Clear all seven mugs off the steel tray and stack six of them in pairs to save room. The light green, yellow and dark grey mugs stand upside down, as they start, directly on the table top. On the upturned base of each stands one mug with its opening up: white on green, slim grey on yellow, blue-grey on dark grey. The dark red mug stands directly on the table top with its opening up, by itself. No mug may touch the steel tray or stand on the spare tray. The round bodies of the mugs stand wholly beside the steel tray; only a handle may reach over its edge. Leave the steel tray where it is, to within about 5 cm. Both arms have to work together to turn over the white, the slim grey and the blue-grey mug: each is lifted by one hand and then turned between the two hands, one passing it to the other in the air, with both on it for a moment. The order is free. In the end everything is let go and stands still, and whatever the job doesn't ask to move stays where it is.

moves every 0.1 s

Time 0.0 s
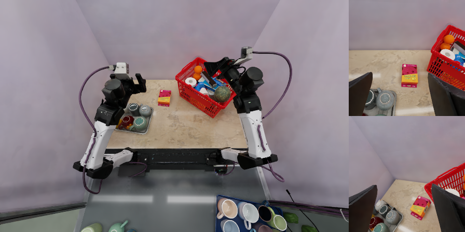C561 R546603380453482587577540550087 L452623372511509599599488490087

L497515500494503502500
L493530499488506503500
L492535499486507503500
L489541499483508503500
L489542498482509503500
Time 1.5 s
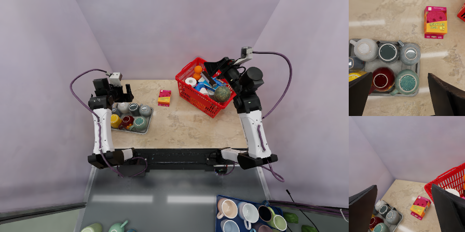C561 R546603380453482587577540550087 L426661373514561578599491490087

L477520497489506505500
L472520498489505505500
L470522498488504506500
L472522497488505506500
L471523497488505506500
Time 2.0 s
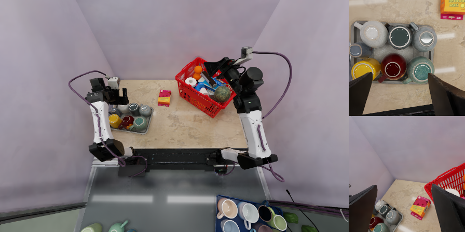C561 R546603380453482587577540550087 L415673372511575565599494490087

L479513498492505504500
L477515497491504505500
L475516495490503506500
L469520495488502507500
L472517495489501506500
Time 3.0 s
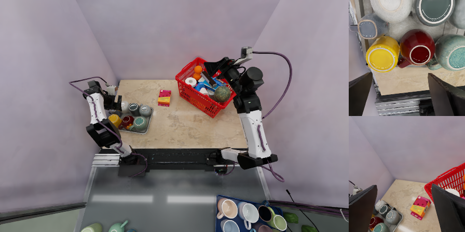C561 R546603380453482587577540550087 L397694369506592538599498488087

L474518494489502505500
L474518495489502504500
L475518494489501503500
L481510495492501503500
L485506496494501503500
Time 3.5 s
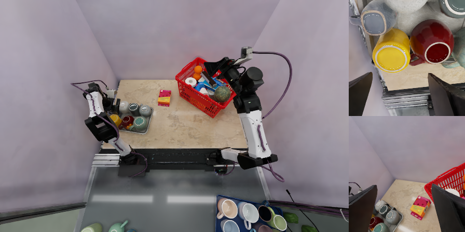C561 R546603380453482587577540550087 L389704368504597524599499487087

L489503496495501502500
L490504497495501502500
L490505497495501501500
L490504496495501501500
L491503496496501501500
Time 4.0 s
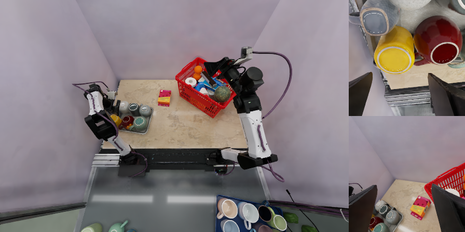C561 R546603380453482587577540550087 L387708367504598519599499486087

L491502497496501501500
L492502497497501501500
L493500498
L494498498
L495496498
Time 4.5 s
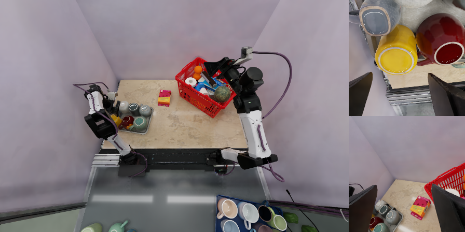C561 R546603380453482587577540550087 L386710366503599517599499485087

L495496498
L495496498
L495496498
L496496499
L498497499
L500499499
L501500498
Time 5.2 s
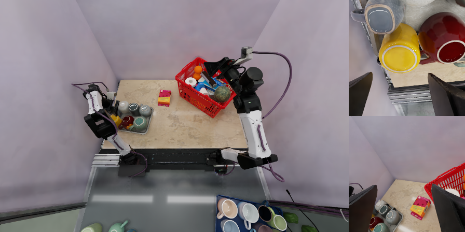C561 R546603380453482587577540550087 L384709366503599517599500485087

hold
hold
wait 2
L498506499
L497510498
L497514497
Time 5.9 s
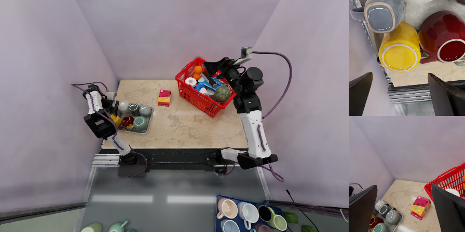C561 R546603380453482587577540550087 L384709366503599516599500485087

L497516497
L499518496
L499514498
L500514499
L501514499
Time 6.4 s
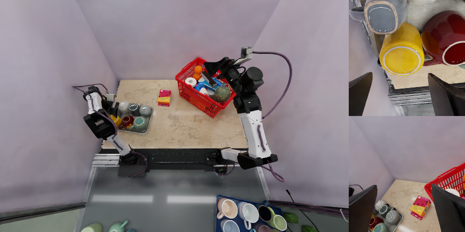C561 R546603380453482587577540550087 L383712365502599516599500485087

L502516499
L502515498
L502512498
L502509499
L502508498
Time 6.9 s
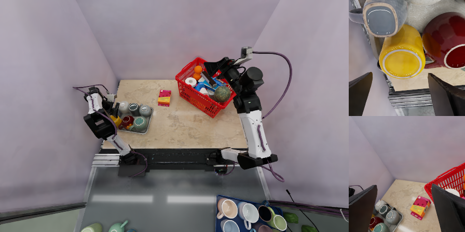C561 R546603380453482587577540550087 L383714365502599517599500485087

L503508498
L503508498
L502507498
L502504499
hold
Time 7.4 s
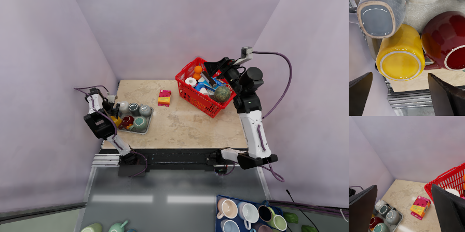C561 R546603380453482587577540550087 L383716365503599516599500485087

hold
hold
hold
L501509500
L502518501499499499500
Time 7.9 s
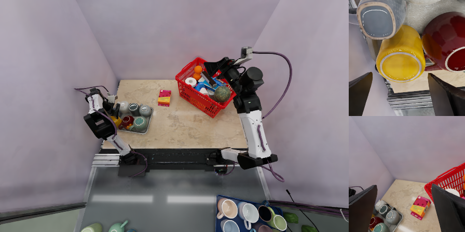C561 R546603380453482587577540550087 L383717365503599516599500485087

L501523500
L500523502
L500521503
L500519503
L500518502500500500500
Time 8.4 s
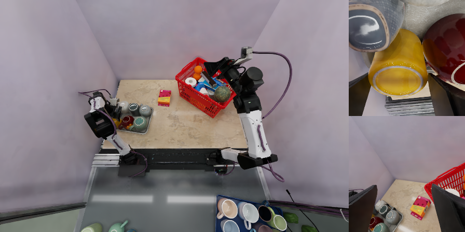C561 R546603380453482587577540550087 L384725364503599515599499485087

L501517502
L501511501499500499460
L502505500499500499460
L503501499499500498460
L503501499499500498460
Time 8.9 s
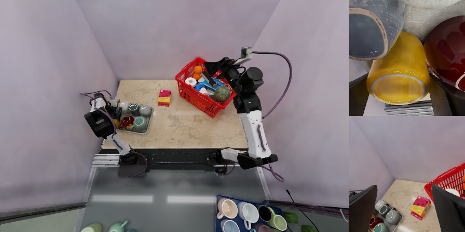C561 R546603380453482587577540550087 L383728364503599515599499485085

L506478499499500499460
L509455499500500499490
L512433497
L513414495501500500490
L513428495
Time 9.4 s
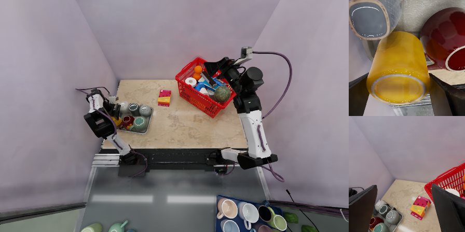C561 R546603380453482587577540550087 L384715364504599513599498485084

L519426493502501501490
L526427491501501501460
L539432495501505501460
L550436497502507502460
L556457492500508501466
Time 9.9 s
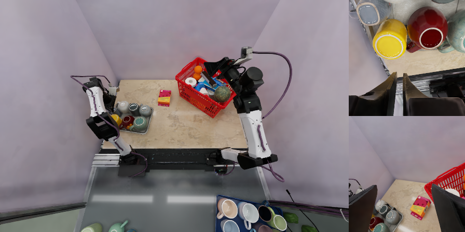C561 R546603380453482587577540550087 L395693366503599517597501476005

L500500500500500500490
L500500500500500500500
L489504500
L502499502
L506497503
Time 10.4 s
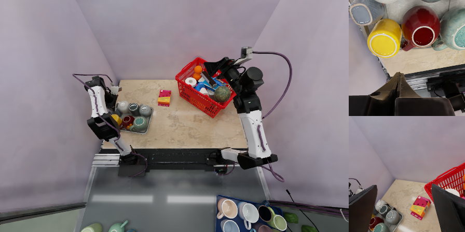C561 R546603380453482587577540550087 L397692365503599516597501476000

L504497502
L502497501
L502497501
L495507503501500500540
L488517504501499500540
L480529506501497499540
